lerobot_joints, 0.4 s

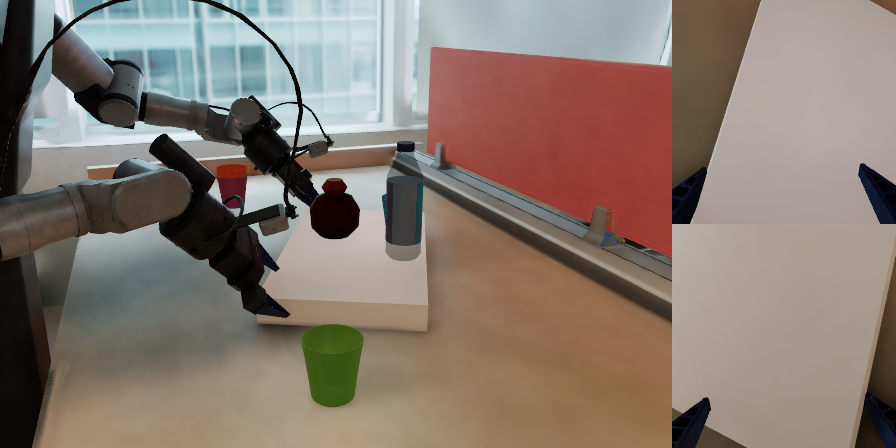R joints 2 -23 16 -115 -17 50 -55, 398 -166 45, 71 23 -67, -6 -92 -38, 103. L joints -43 31 -16 -48 72 41 108, 591 204 48, 63 -42 -66, -20 -90 38, 103. Camera 195 -1119 467, 29 91 -31, 95 -30 -1
{"right_j1.pos": 2.1, "right_j2.pos": -23.4, "right_j3.pos": 15.8, "right_j4.pos": -115.4, "right_j5.pos": -16.9, "right_j6.pos": 50.4, "right_j7.pos": -55.0, "right_grip.pos": 100, "left_j1.pos": -43.3, "left_j2.pos": 30.8, "left_j3.pos": -15.9, "left_j4.pos": -48.2, "left_j5.pos": 72.1, "left_j6.pos": 40.7, "left_j7.pos": 107.8, "left_grip.pos": 100}

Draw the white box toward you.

{"right_j1.pos": 6.4, "right_j2.pos": -22.2, "right_j3.pos": 17.9, "right_j4.pos": -119.7, "right_j5.pos": -15.4, "right_j6.pos": 50.1, "right_j7.pos": -54.7, "right_grip.pos": 100, "left_j1.pos": -42.7, "left_j2.pos": 30.9, "left_j3.pos": -16.0, "left_j4.pos": -49.5, "left_j5.pos": 73.2, "left_j6.pos": 42.8, "left_j7.pos": 108.3, "left_grip.pos": 100}
